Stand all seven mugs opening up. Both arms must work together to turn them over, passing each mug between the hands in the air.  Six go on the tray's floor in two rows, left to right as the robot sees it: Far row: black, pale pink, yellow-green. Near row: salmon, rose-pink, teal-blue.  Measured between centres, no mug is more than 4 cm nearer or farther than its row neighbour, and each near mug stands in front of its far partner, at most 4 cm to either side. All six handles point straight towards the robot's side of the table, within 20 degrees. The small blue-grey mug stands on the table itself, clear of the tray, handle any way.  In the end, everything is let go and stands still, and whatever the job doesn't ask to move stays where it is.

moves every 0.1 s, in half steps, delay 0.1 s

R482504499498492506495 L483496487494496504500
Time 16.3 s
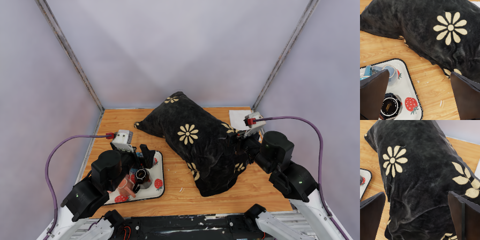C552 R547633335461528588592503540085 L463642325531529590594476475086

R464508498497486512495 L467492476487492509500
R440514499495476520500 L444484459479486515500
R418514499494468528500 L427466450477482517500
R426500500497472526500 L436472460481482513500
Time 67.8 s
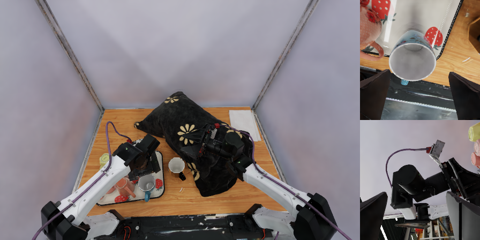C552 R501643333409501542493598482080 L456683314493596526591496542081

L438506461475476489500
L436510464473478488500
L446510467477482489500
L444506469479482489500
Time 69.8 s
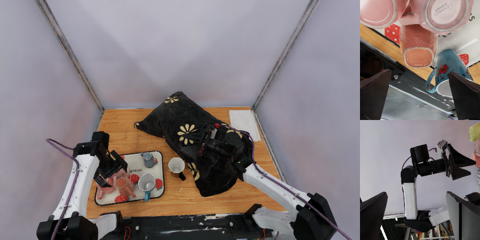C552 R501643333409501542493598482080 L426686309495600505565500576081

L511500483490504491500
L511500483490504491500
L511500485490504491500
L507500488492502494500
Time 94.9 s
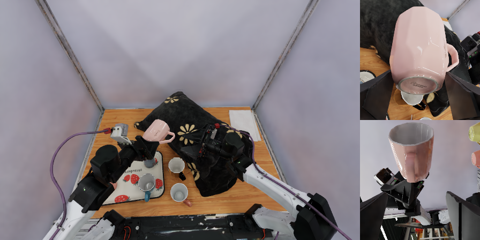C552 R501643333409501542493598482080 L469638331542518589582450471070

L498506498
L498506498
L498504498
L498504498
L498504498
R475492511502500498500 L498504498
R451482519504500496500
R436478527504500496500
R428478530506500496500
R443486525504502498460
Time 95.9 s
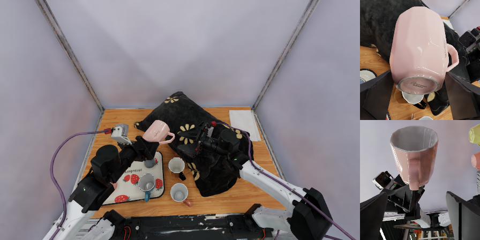C552 R493642336409503541495598483074 L469638331542519589582451472070

R457492522504504498460
R467492516502502500472
R473488513
R477484509504500502460
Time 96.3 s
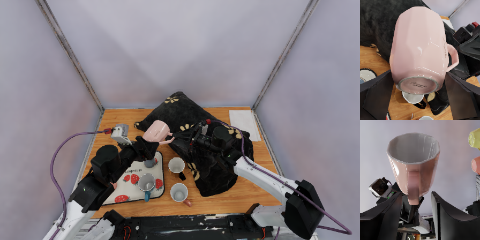C552 R490642338409504542496598483033 L469638331542519589582451472070

R482486505504500502460
R482486503504500502474
R484488503504500502487 L500496502
R484488503504500502487
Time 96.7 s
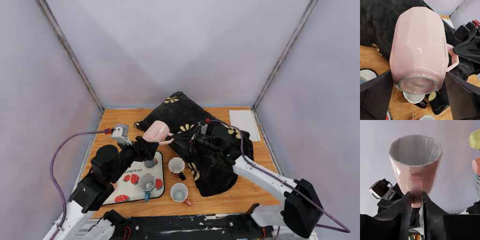C552 R490642338409504542496598483014 L469639331542519589583451472070

R486488503504500502487
R488490501 L504498500502500498516
R492494500 L506502500500502500516
R494496498 L506502500500502500515
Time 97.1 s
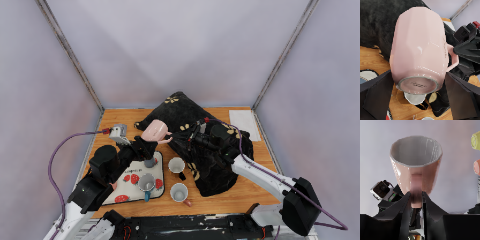C552 R488642339410504543496599484014 L467637331540517590583451472083

R500492498 L506508500
R502490498 L506508498
R502490496 L506508498
R502490498 L506508500
R502490498 L493502474
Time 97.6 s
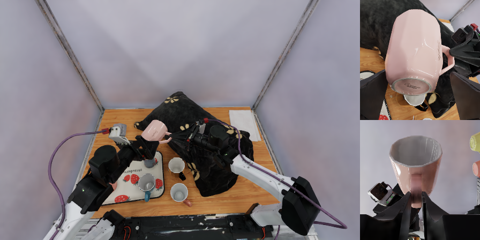C552 R488642339410504543496599484014 L467637331540517590583451473085

R502490498 L481496445
R502492498 L481498447
R504494502 L470496432
R504496506 L464504428494500504500
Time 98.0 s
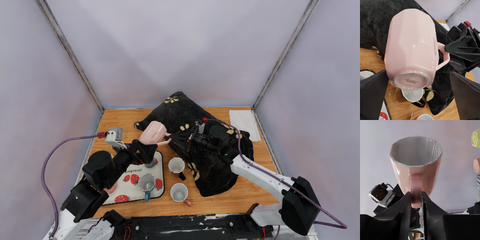C552 R487641338409503540496599485014 L466632324542511590581450469085

R504496506537504482490 L469518442468492464500
R504492504574502466490 L476542467442484427500
R504486502609500454490 L484566493418480395500
R504478500627498447490 L494576500407480377500
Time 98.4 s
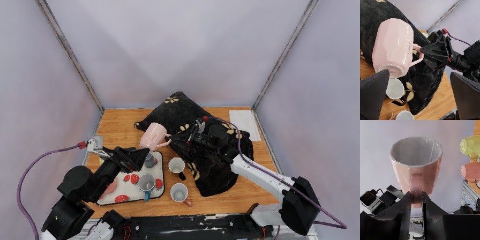C552 R487644339409506542510599507014 L461624317541503591562426474085

R504478500635498443490 L507570510415482407500
R504476496639496442490 L515550523425482444500
R504472492641496442490 L516526545429476480500
R508466492645494442490 L511512561428468500500
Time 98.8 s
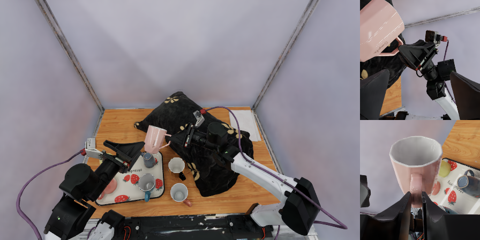C552 R487647340410509542535571561014 L465623319542511590527404499085

R510456493647494442490 L500516570427460512500
R512446495649494444490 L490534568425454520500
R514440497614496464490 L476560541439462523500
R514438499608496468490 L472574533441464525475
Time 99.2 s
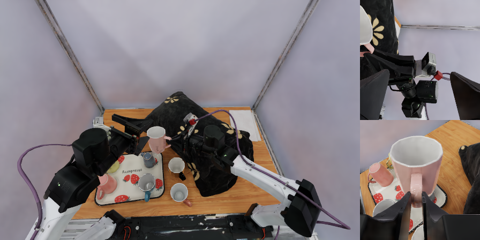C552 R487649339410511541542510590014 L472612332533531589523406524085

R514440499602498470490 L469588524440466527475
R512444497600498471490 L471564522447468525483
R510446493590498475490 L475568521451472523500
R512450493577498480490 L471582512453474525500
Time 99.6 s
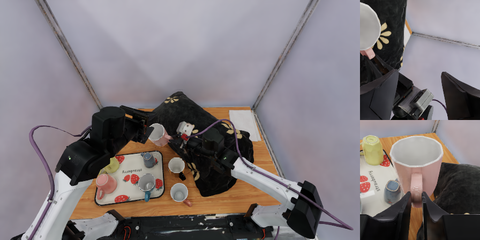C552 R487647340410510542537467587014 L474612339524546586522412541061

R514456495565498486490 L470584502457478526500
R514462495555498489490 L468574498463480524500
R512462493548498493490 L468570496465482524500
R511460491546498495490 L466566496467484524500
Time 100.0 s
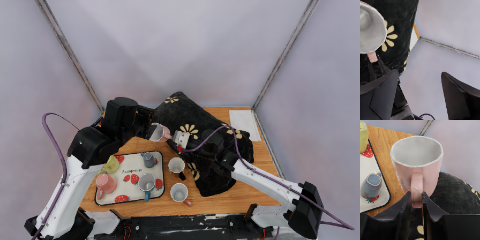C552 R487647340410511543530445578014 L475615343518555582521417551061

R509458488544498496490 L468566498467484524500
R509454486542498498490 L468566496467484524500
R511452489536498502490 L464566490471486524500
R511450489528498506490 L463564486473488523500
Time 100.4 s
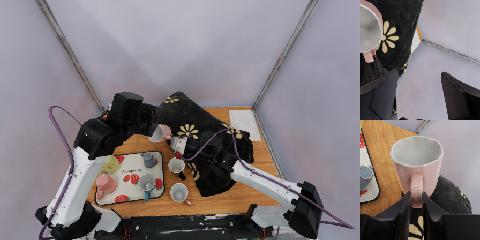C552 R487648340410512542524433570014 L476616345516559579520419556061

R511450489522498509490 L459562480477490523500
R511452489519498511490 L461558480479490523500
R511452489517498513490 L461556482479490523500
R511452489515498513490 L461556482479490523500
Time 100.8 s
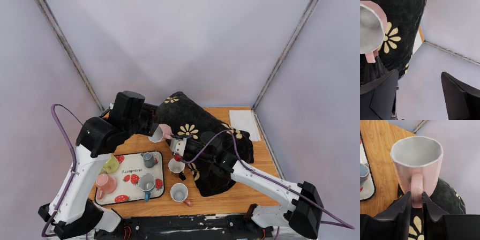C552 R487648340410512543523431568014 L475617345514560579520420557061

R509454488513500513490 L465552482479492521500
R504460494511500511490 L471546482481494517500
R498476498508500506490 L479538487485496513500
R496498500 L487530489487498509500
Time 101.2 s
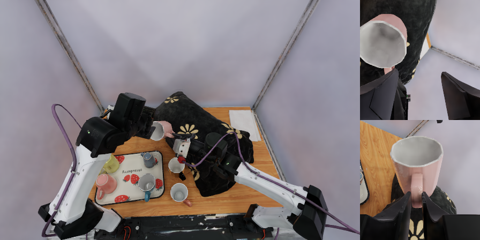C552 R489640339410503543528428563014 L472621343508565576523425562061

R496512502 L494522494492500506500
R498516502 L498514496494500502500
R498516504 L500508500
R498514504
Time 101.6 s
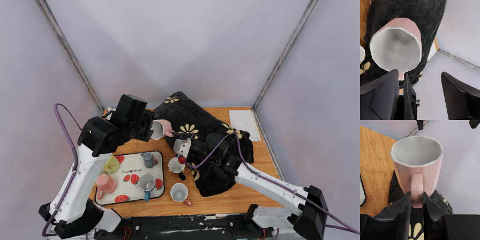C552 R488640339410502543528427563014 L471623342506568573526428565061

R498514504
R498512504 L502498502
R498512502 L502496502
R498512502 L502496502
R498512502 L504496502
R498512502 L504496500
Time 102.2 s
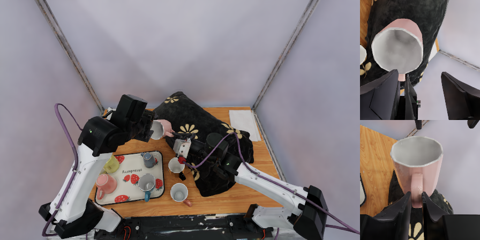C552 R488640339410503543528427563014 L471624342505568573525429565061

R498508502 L504496500
R500504500 L504496500
L504496500
L502496500
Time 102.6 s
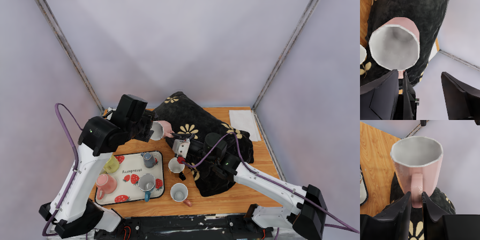C552 R488642339410505543526428564014 L471624342506569573525429565061

R500496500 L502496500
R500494500 L502496500
R500494500 L502496502
R500494500 L500496502
R500496500
R500496500
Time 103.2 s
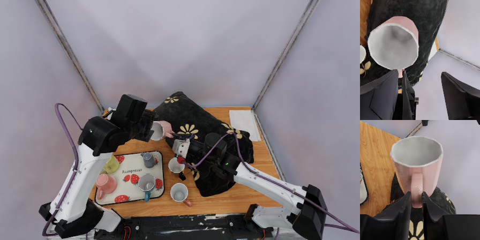C552 R488642339410505543526428564014 L472624342506568573525428565061

R500496500
R500496500 L501516516
R500496500 L504536532
R500496500 L509556549
R500496500 L513556553
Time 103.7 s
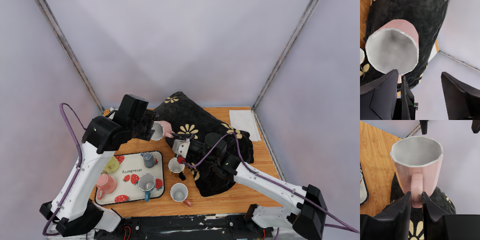C552 R488642339410505543526428564014 L472630347504570571524430568061

R500496500 L518534545506504496500
R500496500 L520520537508506496500
R500496500 L517510527508506498470
R500496500 L515512521506504500470
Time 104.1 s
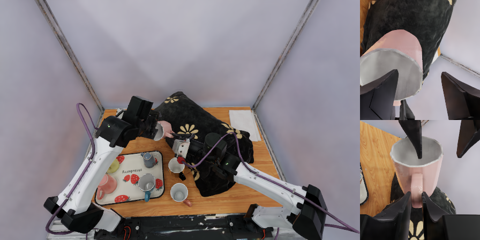C552 R488642339410505543526428564014 L474635353506569572523428566042

R500496500 L509512515504504502479
R500496500 L507514510
R500496500 L504512506500504504469
L502512502498504504469
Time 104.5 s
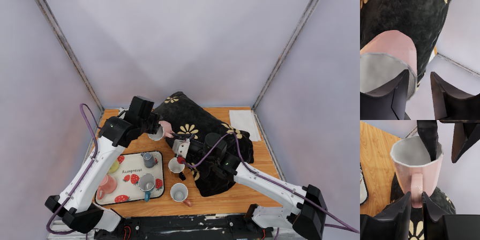C552 R488642339410505543527428564014 L475636355507567574522427565019

R500496500 L502512500498504504482
L502508504500502502494
L502508504500502502494
L502508504500500502494
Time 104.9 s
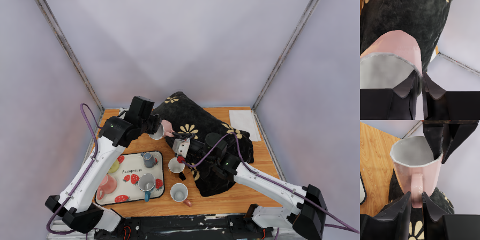C552 R489642340410504544528428563014 L475636354508568573524428565007

R498500496500498500527 L500506504
R498496496500498502527 L500504504
R498498496500498502524
R500518496494498494500 L500486502
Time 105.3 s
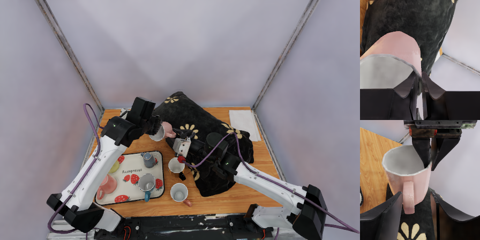C552 R488639340410500544530427562040 L475640355506570571525430567006

R502520498494500494500 L500480500506500498495
R502520498494500494500 L500480500506500498495
R502522498494500494500 L500480500506500498495
R527522487494500494540 L500482500506500498495
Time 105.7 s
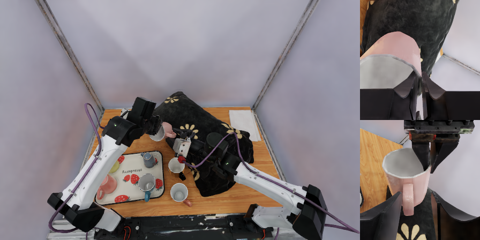C552 R488639339410500543529427562040 L475640355506570571525430567006

R553520475494500494540 L498482500506500498495
R574522466494500494528 L490488495502508504495
R584530463494500492500 L480496493499516510495
R557544483491502489500 L467506488495528518495
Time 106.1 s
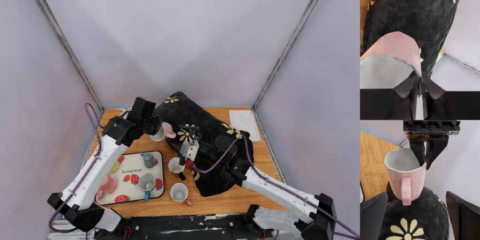C552 R497633333409496542531426560080 L475640355506570571528431566006

R526558497489502487500 L459514482489536521495
R502568508450500503500 L457522472485544525495
R497574512411498519500 L462528464480550529495
R497570514378498535500 L464528460480554529495
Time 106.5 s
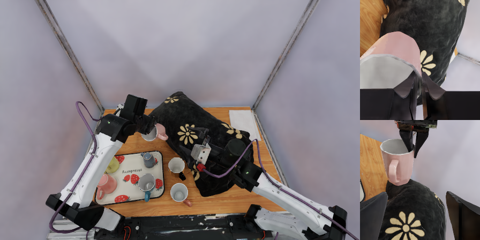C552 R501633331409495542534434567080 L467643355507574567545438564006

R495562512361498544500 L466530460478554529495
R494546508355496552500 L466536464476554531495
R492538502353496558500 L466544464474554531495
R492534502350496560500 L464548464474554531495
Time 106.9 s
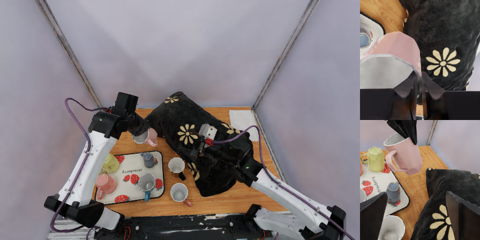C552 R502637333410498543543493590080 L460645352508579560567451556006

R490532499350496560500 L462550462472554531495
R490526501350496562500 L460546462472554531495
R492520502352498564500 L460546462472554531495
R494518504354498564500 L460546462470554530495
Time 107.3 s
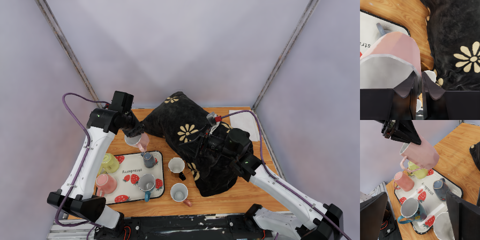C552 R501637332410500543531569566080 L452652350506586551586469541006

R494522506354498564500 L458546458470552532495
R496532508352498562500 L458546458470552532495
R495534510350498562500 L458546458470552532495
R499542514385500548500 L458552460468550532495
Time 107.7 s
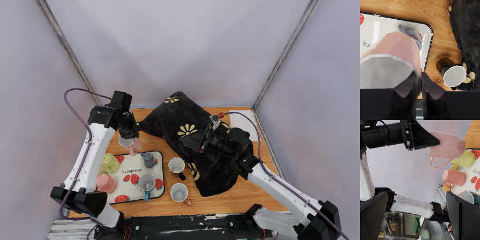C552 R500637331409500542507598516080 L447655348504590544596484525006

R501548518422500532500 L458558460468550534495
R503546520455502518500 L464582462471536526495
R503540520473502509500 L466604462473524519495
R501532516484502503500 L472616466477512511495
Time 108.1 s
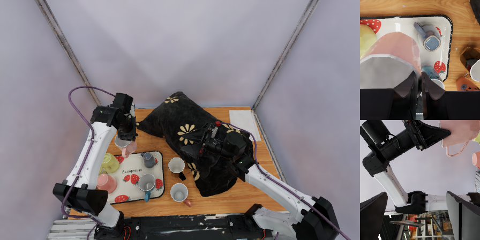C552 R500639331409499541493599487080 L444665346500594535600497507006

R501532516490502499500 L477574475490506505495
R501538516490504495500 L487558483
R501542516490504495500 L493554488
R501540514490504495500 L493566484
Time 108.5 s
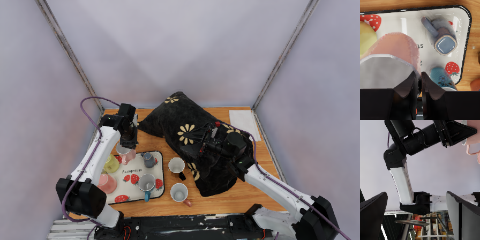C552 R500640332409499541492599485080 L442677345499595533600499505006

R501528510494502496500 L491568479494502502495
R502510506 L493548484494502502495
R502496502 L493538484
R500496500 L493532482
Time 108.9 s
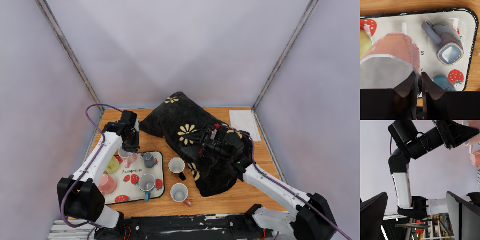C552 R501644333409502542493598482080 L442686345499594533600499505006

R500496500 L491536475494500502495
R500496500 L492534471492500502495
R500496500 L492528471492500502495
R500496500 L491524473492500502495
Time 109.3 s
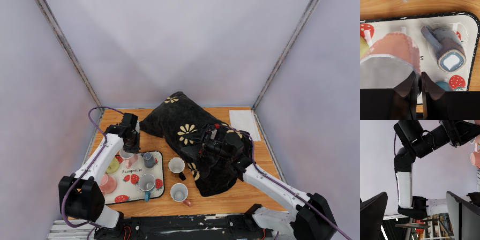C552 R501644333409502542493598482080 L442690345499594534600499505006

R500496500 L491522473492500502495
R500496498 L492524469490500501495
R500496500 L490522469490500501495
R500496500 L490518467490500503495
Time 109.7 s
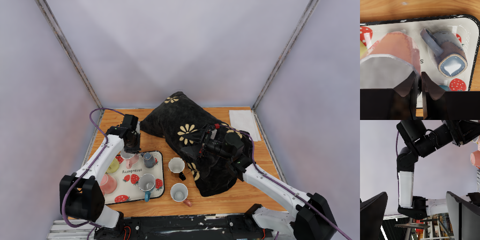C552 R501644333409502542494598482080 L442692346500594535600499505006

R500496500 L490514467490500503495
R498496498 L492512467490500503495
R498496498 L492510467490500503495
R498496498 L492510467488500503495
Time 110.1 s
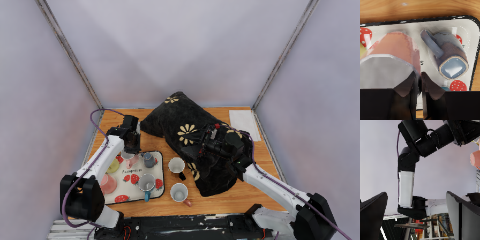C552 R501644333409502542494598482080 L442693346500594535600499505006

R498496498 L490510465488500503495
R500496500 L492508467488502501495
R500496500 L492506471490502501495
R500496500 L495502480492500502495
